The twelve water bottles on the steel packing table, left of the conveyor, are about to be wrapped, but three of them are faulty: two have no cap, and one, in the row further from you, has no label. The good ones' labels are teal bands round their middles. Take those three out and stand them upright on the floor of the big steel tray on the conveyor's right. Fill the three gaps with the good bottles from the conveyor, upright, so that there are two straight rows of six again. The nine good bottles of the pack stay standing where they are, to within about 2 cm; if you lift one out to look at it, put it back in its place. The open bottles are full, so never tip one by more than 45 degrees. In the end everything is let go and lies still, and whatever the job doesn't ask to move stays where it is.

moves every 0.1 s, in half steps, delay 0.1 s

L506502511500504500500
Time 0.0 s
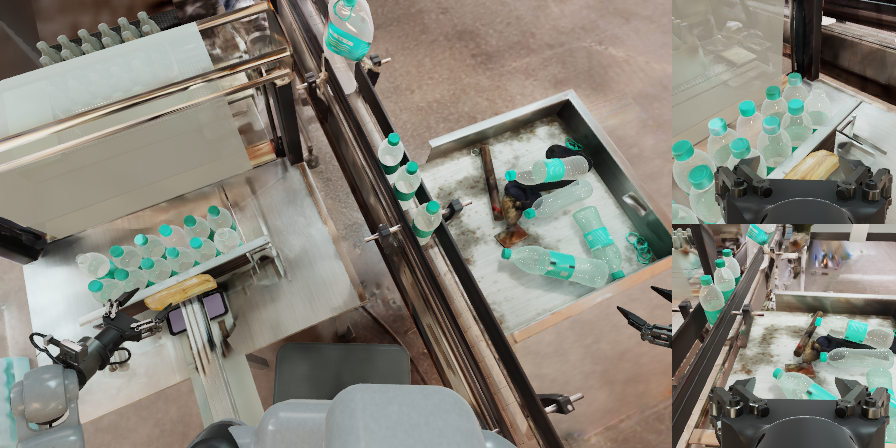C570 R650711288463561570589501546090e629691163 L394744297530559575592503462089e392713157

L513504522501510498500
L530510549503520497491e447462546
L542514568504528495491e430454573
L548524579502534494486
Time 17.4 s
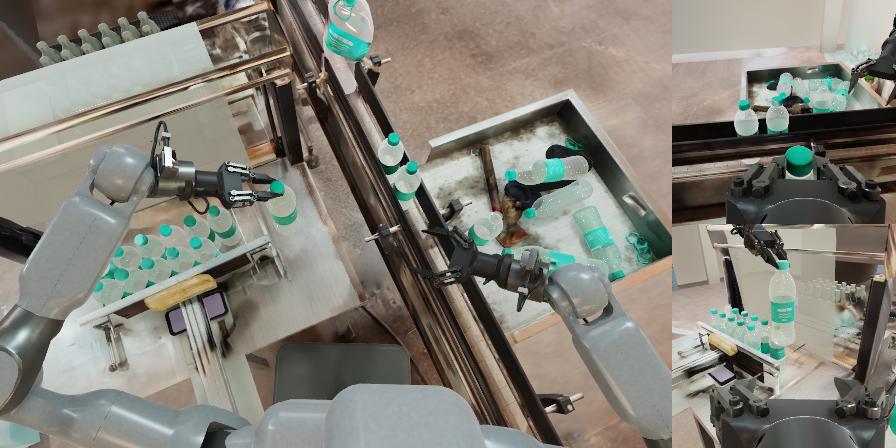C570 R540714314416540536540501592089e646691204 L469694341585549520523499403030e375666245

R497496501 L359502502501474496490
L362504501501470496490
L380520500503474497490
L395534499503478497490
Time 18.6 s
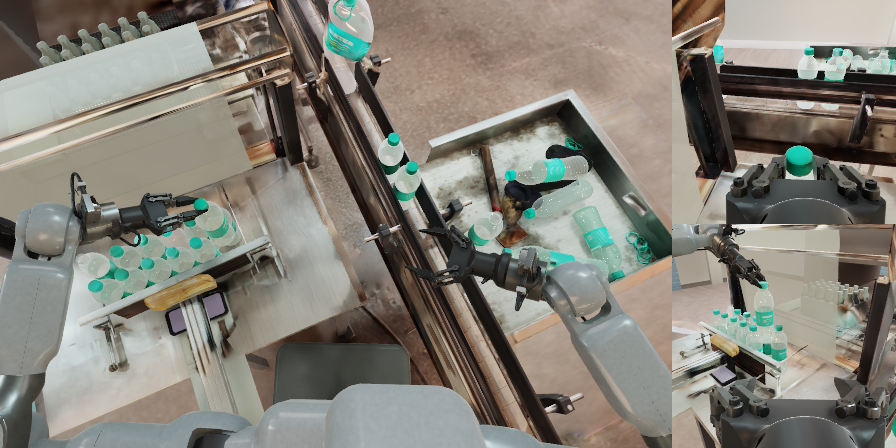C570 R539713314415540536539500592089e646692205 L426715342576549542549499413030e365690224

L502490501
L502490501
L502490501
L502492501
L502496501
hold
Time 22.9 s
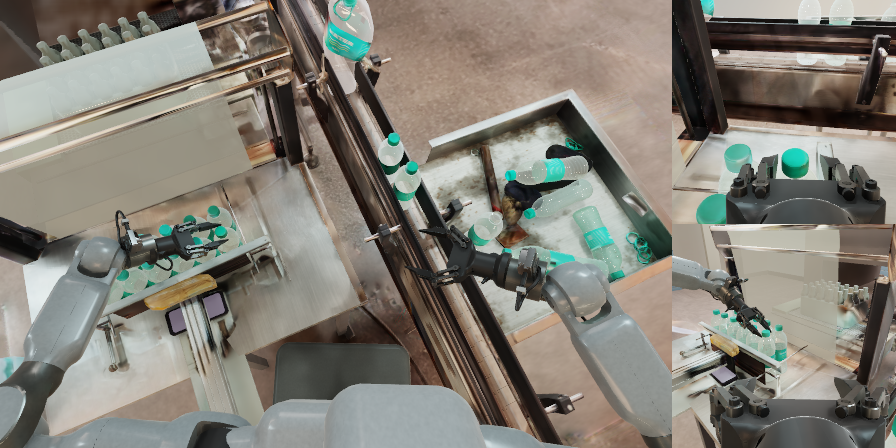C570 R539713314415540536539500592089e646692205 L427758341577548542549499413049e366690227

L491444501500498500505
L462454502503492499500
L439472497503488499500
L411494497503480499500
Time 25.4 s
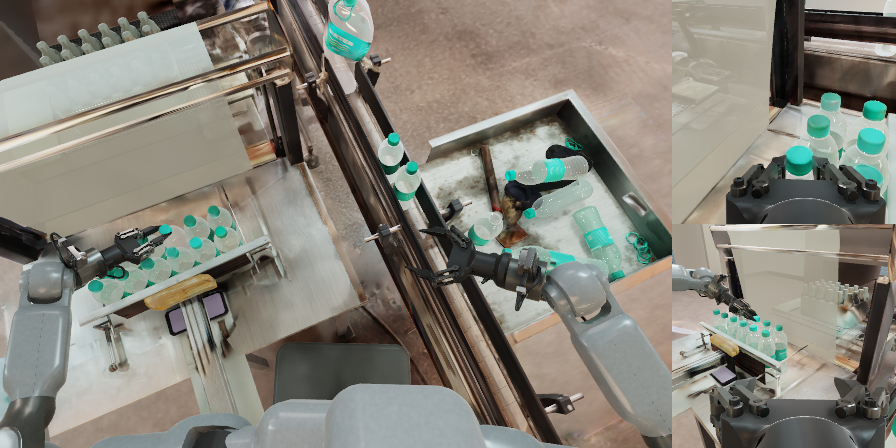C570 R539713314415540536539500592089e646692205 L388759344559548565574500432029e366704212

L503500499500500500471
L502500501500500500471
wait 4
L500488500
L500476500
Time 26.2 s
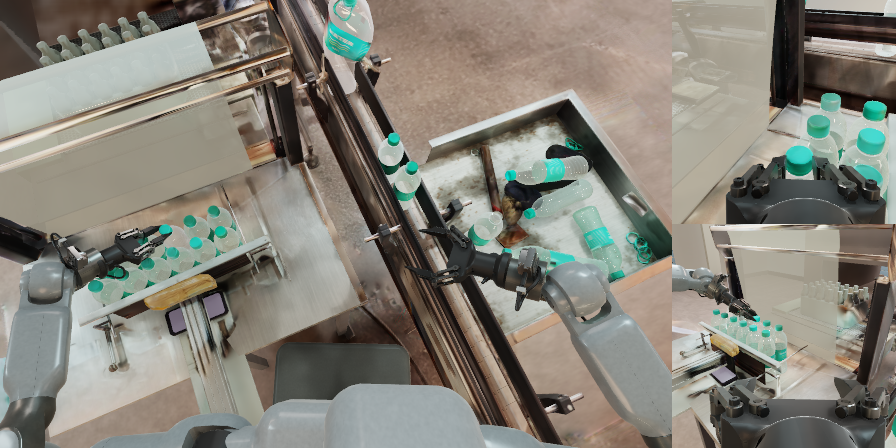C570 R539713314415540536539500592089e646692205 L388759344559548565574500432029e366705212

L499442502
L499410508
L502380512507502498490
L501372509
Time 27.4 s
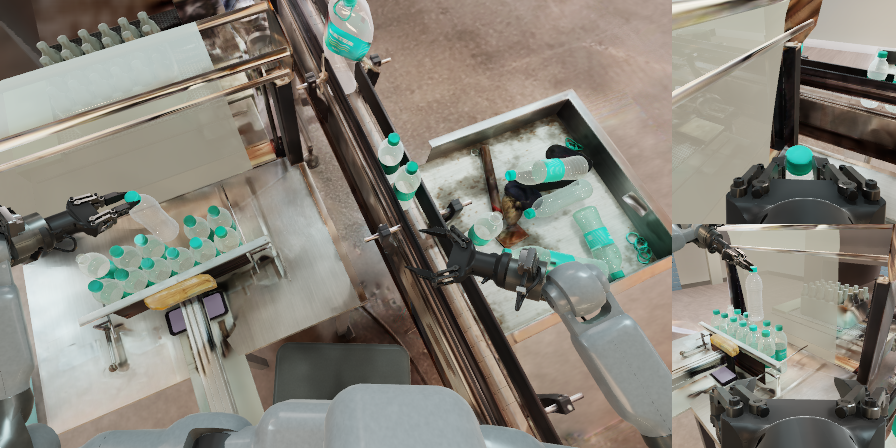C570 R539713314415540536539500592089e646692205 L391706343560549563573499431029e365700217

L609446481502524501490
L627458477504532501490
L635474474502536501490
L635486474502536501490
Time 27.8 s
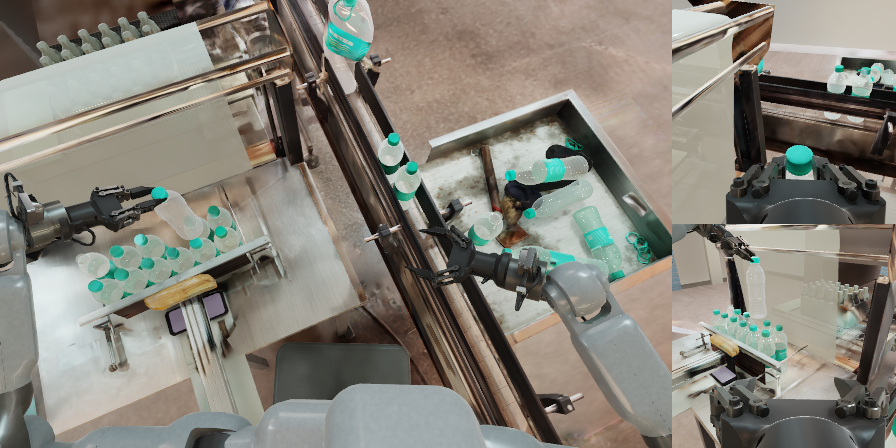C570 R539713314415540536539500592089e646692205 L413697340571548552559499420029e365695221

L637488475502536501490
L635488474500536500490
L635488474500536500490
L633488475502534501490
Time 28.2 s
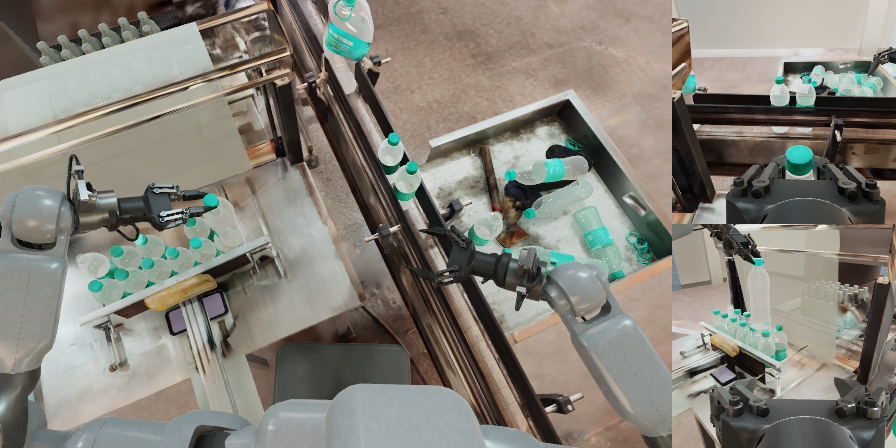C570 R539713314415540536539500592089e646692205 L441695334582548531536499407029e366685228

L633488475502524501490
L634488476500516500490
L637486470503510499490
L637486470503506499490
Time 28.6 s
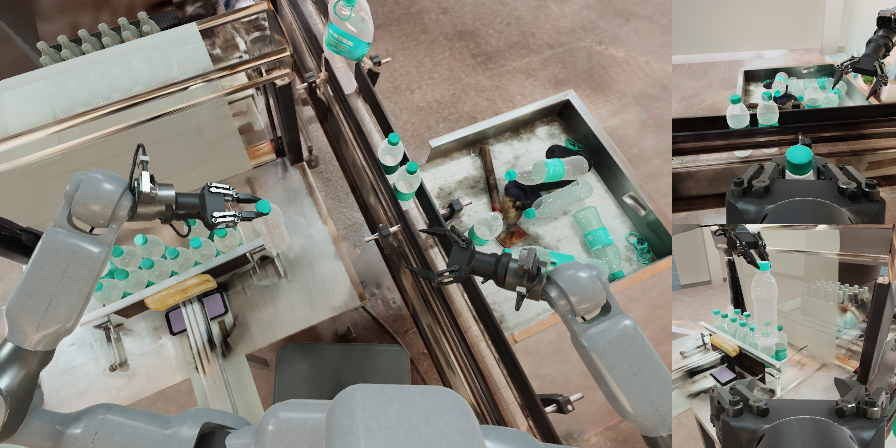C570 R539713314415540536539500592089e646692205 L469694330586548519522499403029e370676238

L635486469
L637486470
L637484470
L635484468
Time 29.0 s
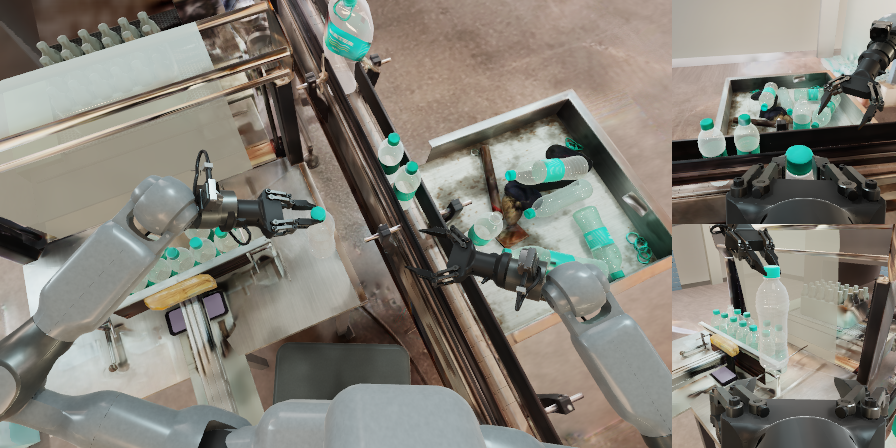C570 R539713314415540536539500592089e646692205 L497692325586548518521499402029e375667247

L632486471
L631486472e565426554
L612484478e565428543
L591486482
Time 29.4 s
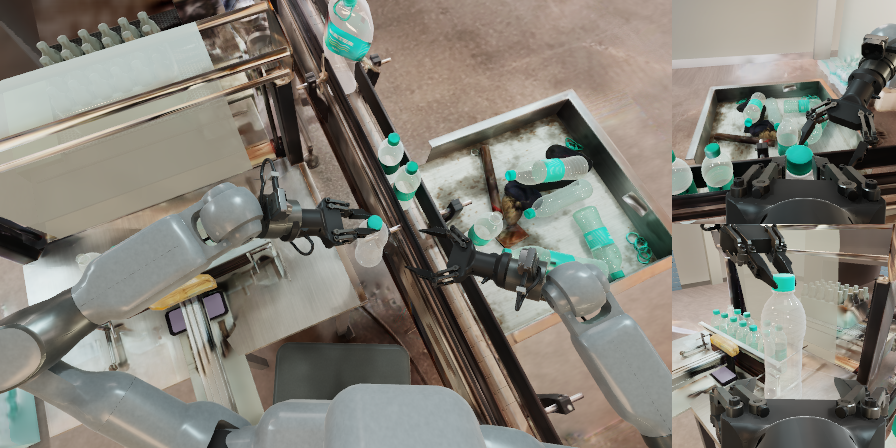C570 R539713314415540536539500592089e646692205 L524691319586548517520498402029e386656258

L559488493
L540484492
L519484501e515480500
L508484501e509484495
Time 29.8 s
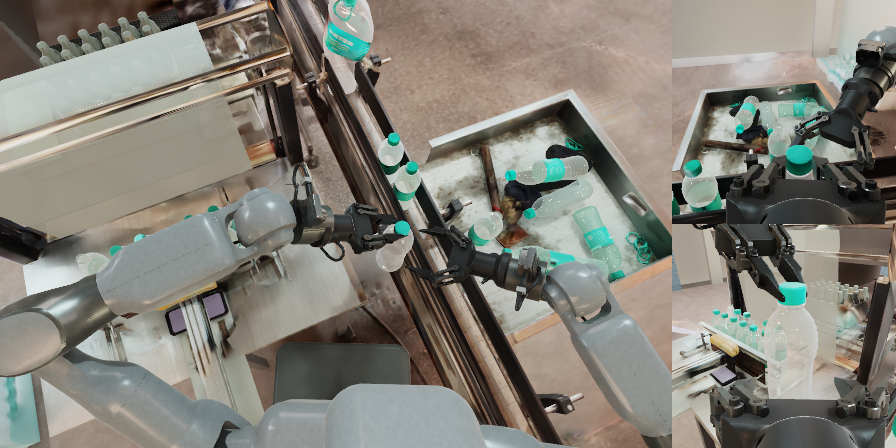C570 R539713314415540536539500592089e646692205 L534691317586549517520499402029e393649263

L500486506
L502486507
L502486505
L502486505
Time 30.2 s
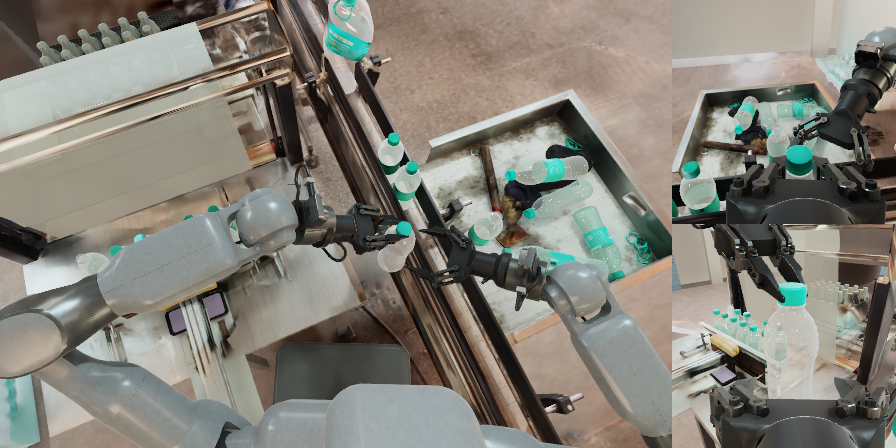C570 R539713314415540536539500592089e646692205 L535690317586549517520499402029e394647263

L501490503
L502492501
L502494501
hold
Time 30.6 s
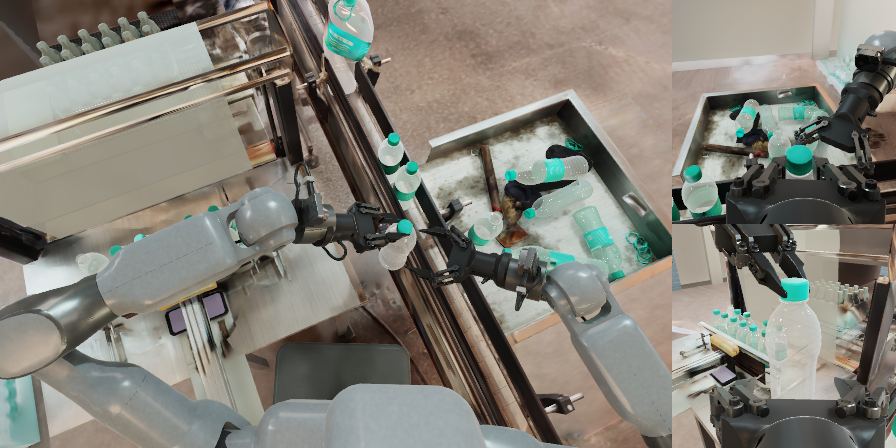C570 R539713314415540536539500592089e646692206 L535689317586548517520500402029e394647263

hold
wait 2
R490500503
R483500506
R463498511500500500495
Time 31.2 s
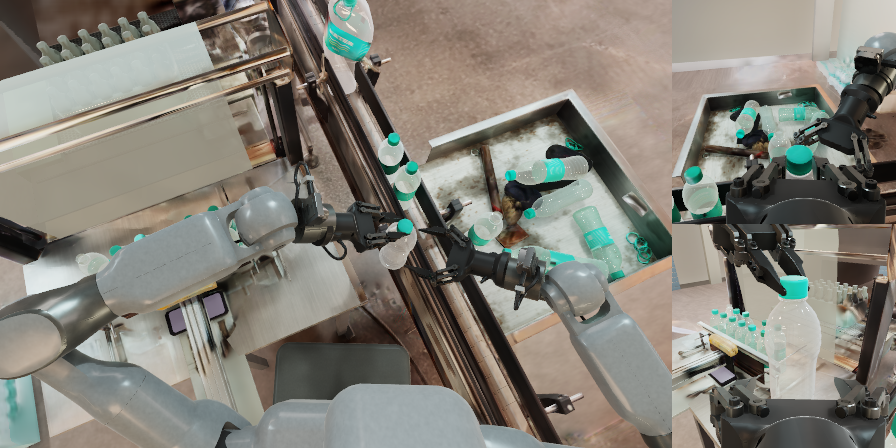C570 R539713315416540536539500592089e646692207 L536689318586548518520500402029e394647263

R452498518500500500495
R455496510499498502494
R465496506
R483498504502498501460
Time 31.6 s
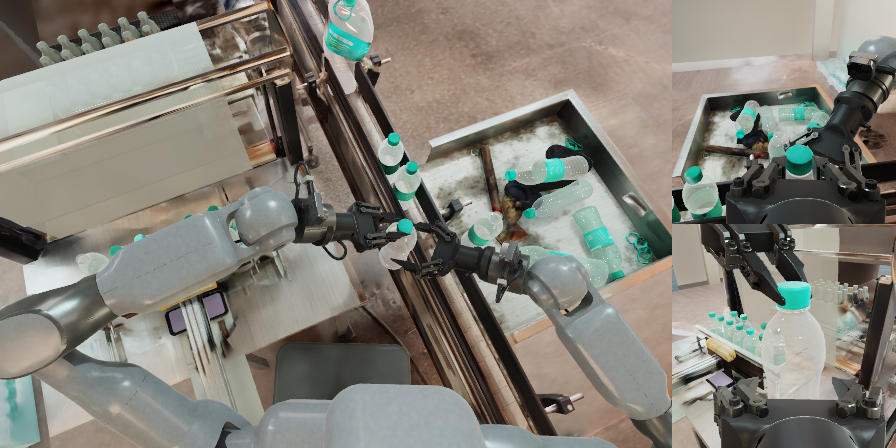C570 R532713318416540536540501592084e646695214 L536689318586548518520500402029e394647263

R492498499502498501460
R498498499500500500460
R500500500500500500460
R500500500500500500460
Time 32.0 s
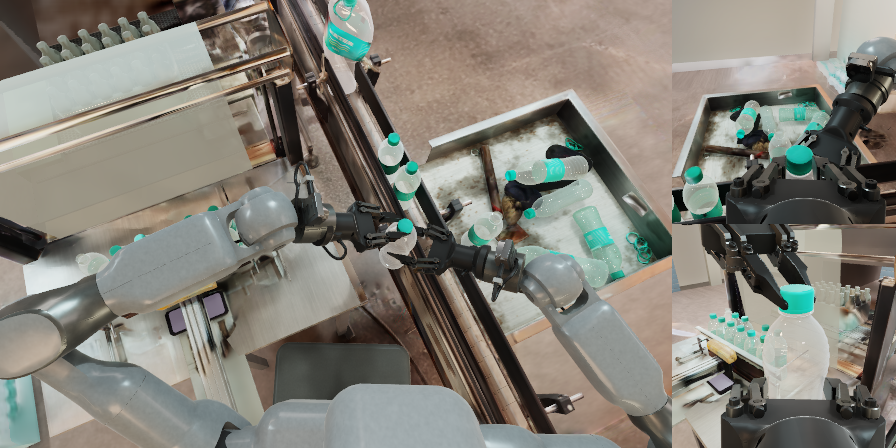C570 R530713318415540536539501592060e646696216 L536689318586548518520500402029e394647263

R500500500500500500460
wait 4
L500500500500500500527
L500500500500500500527
L498502499499500502523
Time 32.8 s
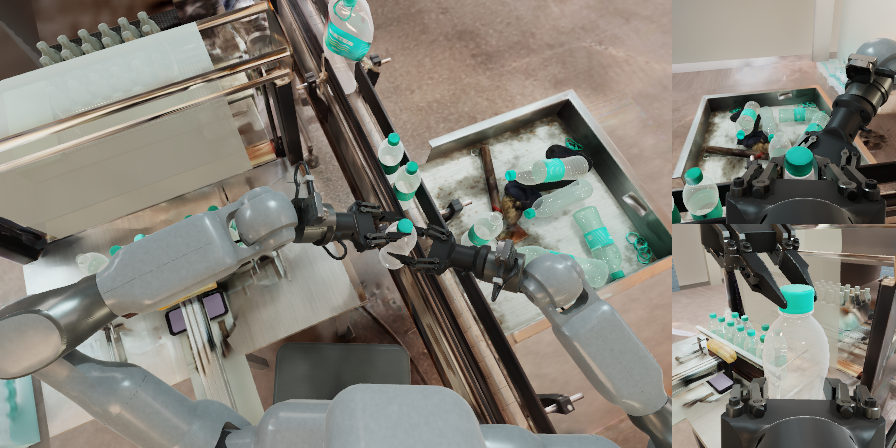C570 R530714318416540536539501592060e646696216 L536688318586547518520500402040e394647263

R498496499 L496510499499500504507
R498496499 L497508501
R499496502 L497508501
R499496502 L497506501
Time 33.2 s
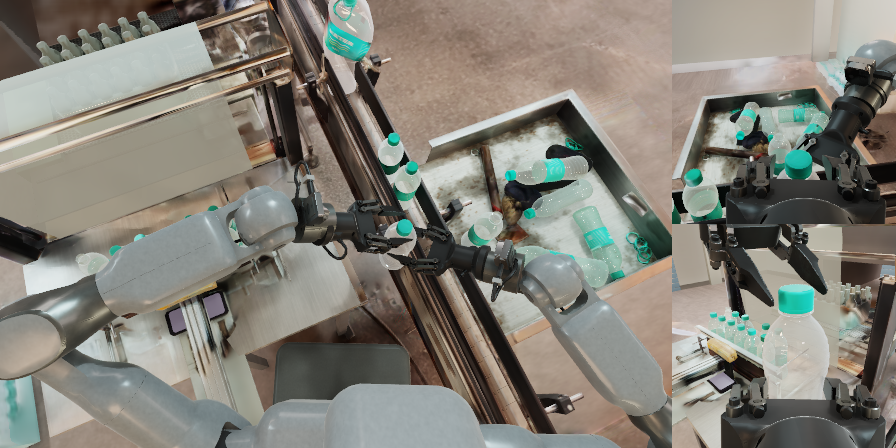C570 R530714318416540535539501592060e646696216 L536688318586547517520500402055e394647263

hold
R514498503
R528498507
R567502511501506498490
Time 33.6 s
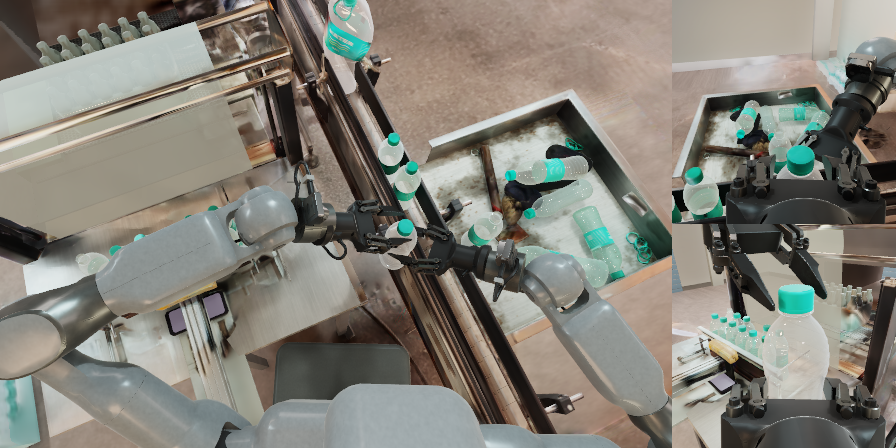C570 R531713318415539535538501592060e646695214 L535688318586548518520500402055e394647263

R594502512501512498490 Le506484490
R620506511498524499490 Le507480488
R629506506498530499490
R634508499496532499490 L503504510500498500500
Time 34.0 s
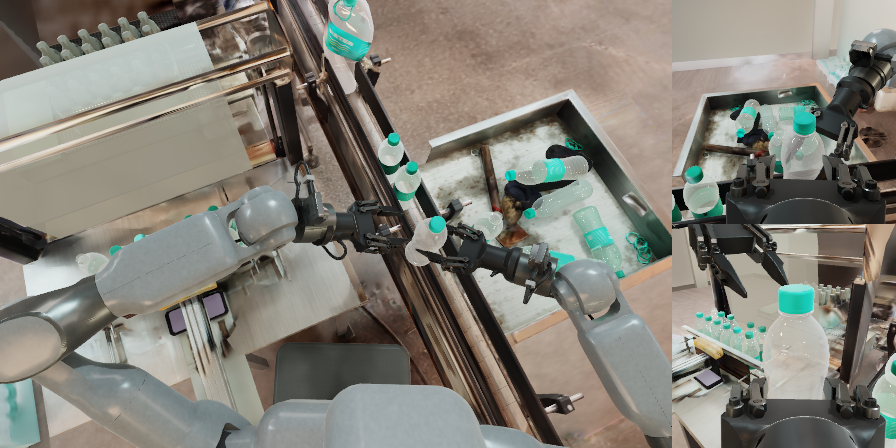C570 R549712320419539543547500588060e645690202 L535689318586548517520500402055e395645262

R632506498496532499490 L503510519500496500500
R632506498498534499490 L508524546501490498500
R632502498500532500490 L509538568499486497500
R633502497498532499490 L508552583497486501500e535498537
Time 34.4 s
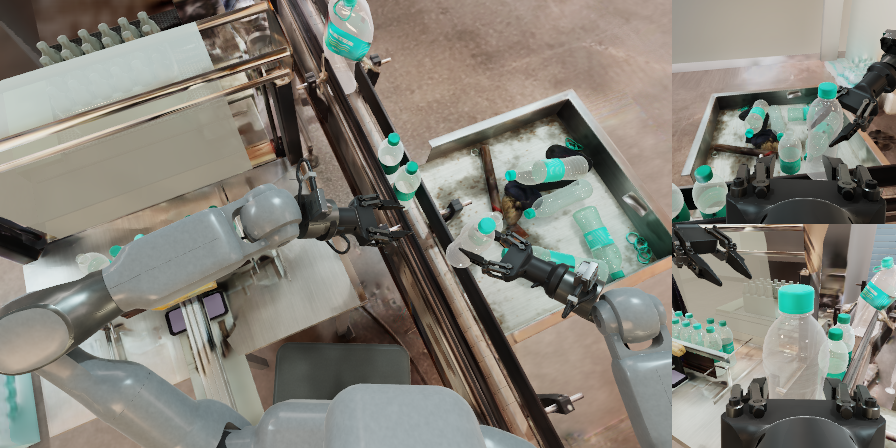C570 R574713320430539559564501576060e640683184 L537692324585547522525500403055e397645265

R633500497498532499490 L511554592499484502500e539502541
R615516496501528498490 L510554599500482500500
R600532497500526500490 L509556596500482500500
R566570496497518501490 L508556598500482500500
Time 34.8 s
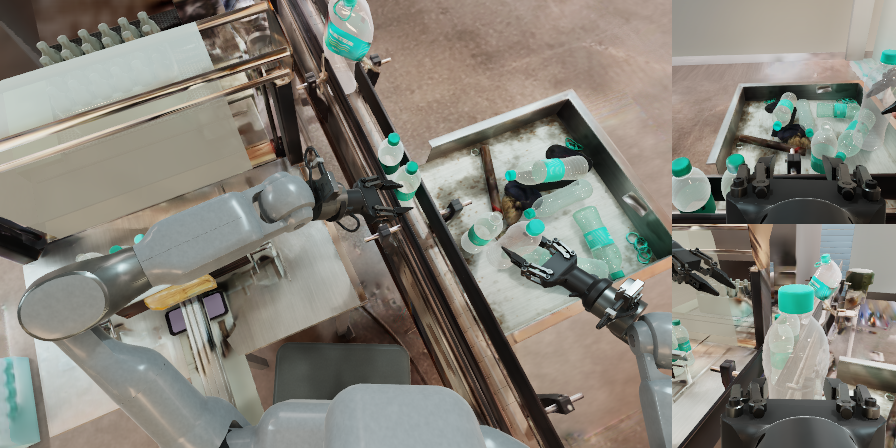C570 R597715320443540572578500562060e635680173 L539703342582548531536499407055e405648274

R542592497498510499490 L508554598500482500500
R516612493 L507550591500482500500
R504614495 L506544582500484500500
R498616495 L503530557500490500500
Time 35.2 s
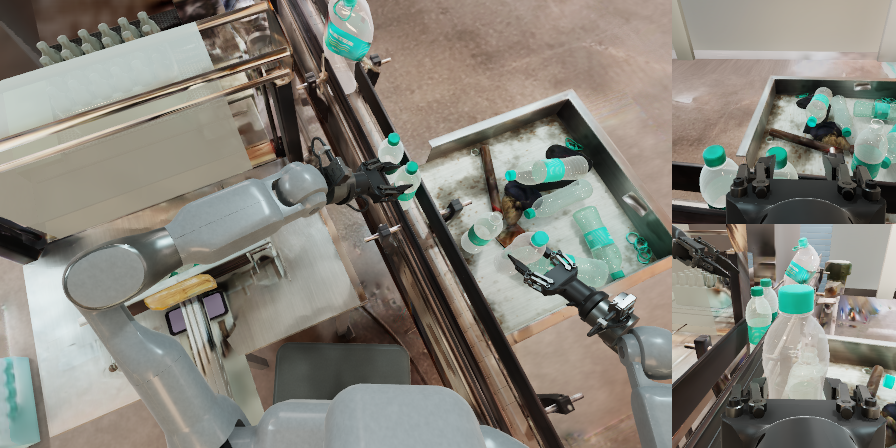C570 R605729320448539576582499557060e634679172 L541713359578548540546499411055e412651283

R497616497 L500518539502494501500e515516517
R497602497 L500504522e505510509
R495584496 L502498507
R497558497 L501494503
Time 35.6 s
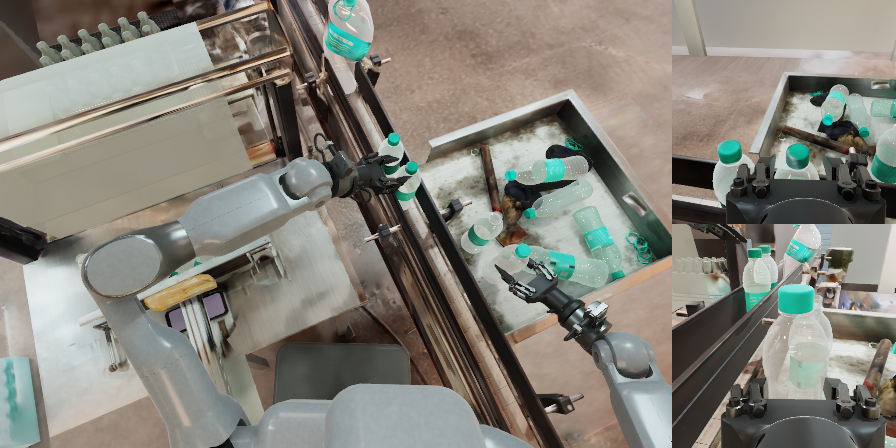C570 R605751320448540576582499557060e637680179 L542718367576548544550499413055e415655287

R497542497
R497522497
R499510497
R499504497
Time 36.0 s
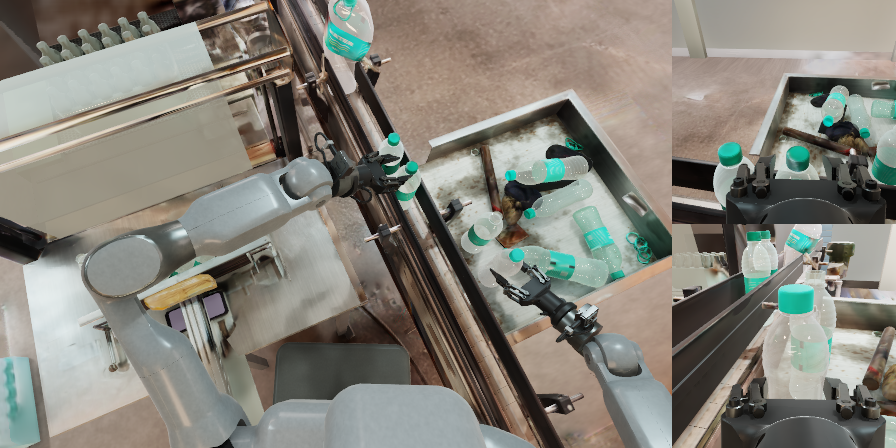C570 R605759320448540575582500557060e639681182 L542717367576548544550500413055e416655287

hold
hold
hold
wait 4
R500500500500500500531 L505508504
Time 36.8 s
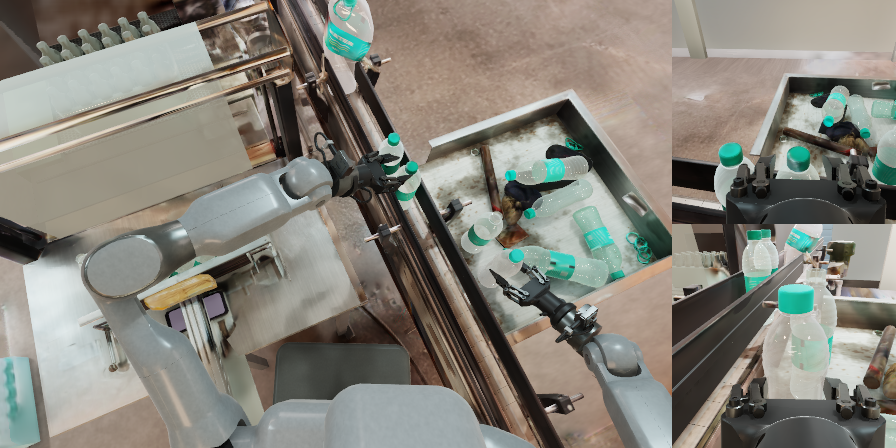C570 R605759319448540575582500557060e639681182 L542717367576548544550500413055e416655287

R500500500500500500531 L512516507
R500500500500500500526 L525530512500500500493
R503504499500500500509 L531538519500500500493
L526534517500500500493
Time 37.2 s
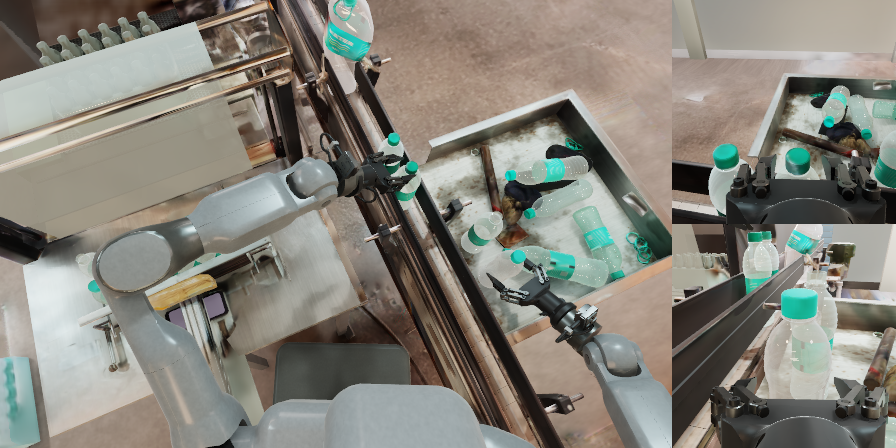C570 R604759320448540575582500557088e639681182 L546721369576548544550500413052e419656289

R501504498 L516524513
L508512507500498500460
L501506503499500502460
L499502502500500500465
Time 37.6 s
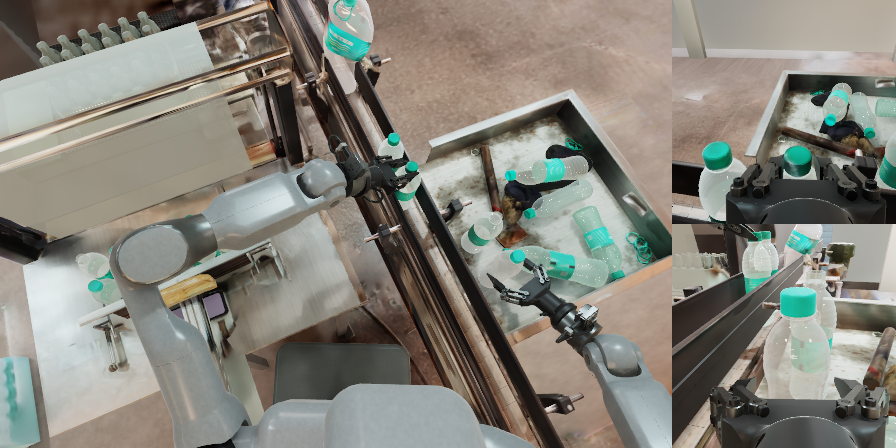C570 R605759319448540575582500557089e639681182 L549725371576548544550500413032e423659292

L500500500500500500470
L500500500500500500470
L500500500500500500470
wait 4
R504490495 L500488500
R508478490 L500476500
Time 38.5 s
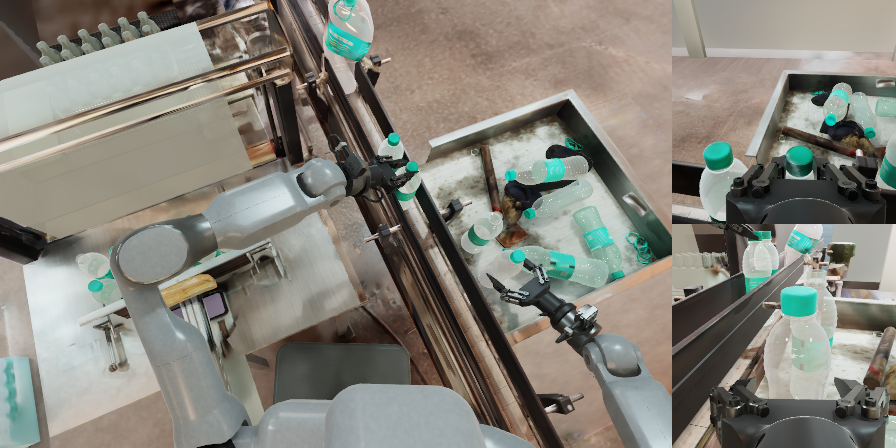C570 R604759319447540575582500557089e639681182 L549725371576548544550500413030e423658292

R518448481 L500442500
R526424474 L503408503
R529400477 L506374507
R525388480 L503366508
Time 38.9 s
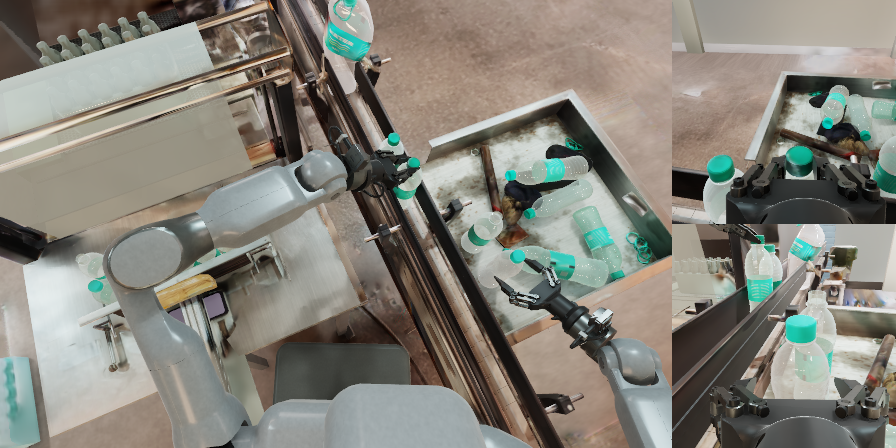C570 R606749315447540574582501558089e635679175 L549716370575550543550499413030e423654290

R521380485 L503366508
R519380486 L503372508e503464477
R504394489503500499500 L490396503
R492408493503496499500 L477416499
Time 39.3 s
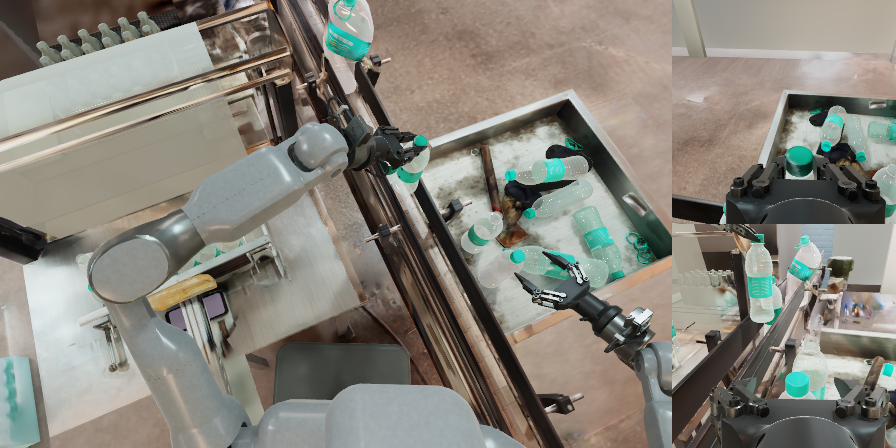C570 R609726312447540575582502558089e630676167 L548694370575550543550499413030e422647285

R454432497501488498500 L438444495
R426448501503484499500 L409458490
R398472503503476499500 L389482486501496498490e423488439
R388490505500474500500 L387494481e424492436
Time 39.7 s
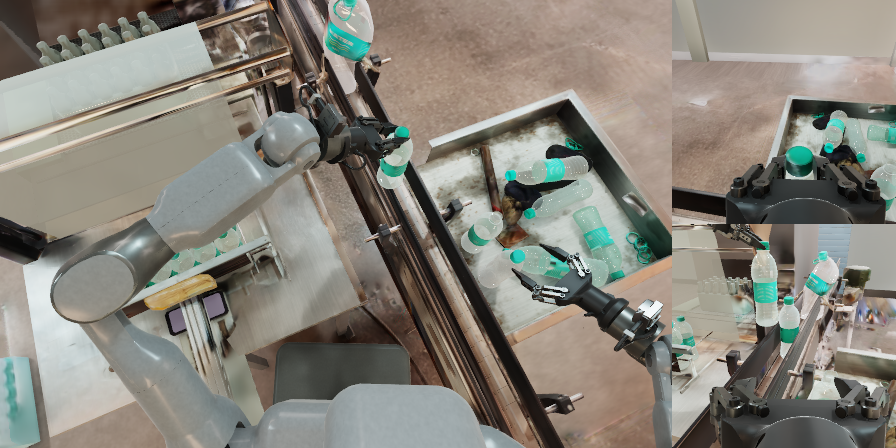C570 R598714311441540570576500565089e630676167 L534685369576549544550499414030e412645277

R383498507500474500500 L387498477
R381500507500474500500 L383500480
R381500507500472500500e539530565 L386500478
R381500507500472500500e541534575 L386500478503498499490
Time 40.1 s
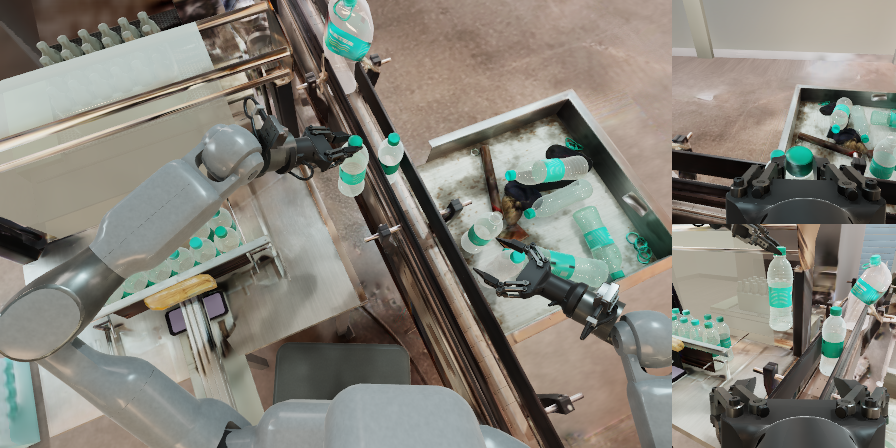C570 R576713312429540558564500577089e636680176 L510687364575549544551499414030e396647265

R380494509502472501500 L385498480e439520431
R379496506502472501500 L386498478e446522431
R388498505500474500500 L385498480501498496490
R397498504499476502500 L384498482
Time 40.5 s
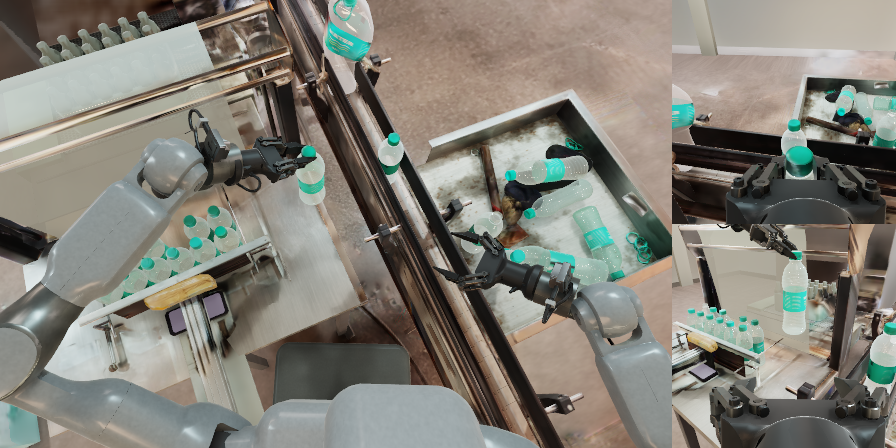C570 R553713314420540545549500587089e643686192 L485690360575549545552500414030e384653252

R426496503501484503500 L384498482
R452500501500490500500 L384496484
R478502500 L381496485
R491498501 L381496485503496497490
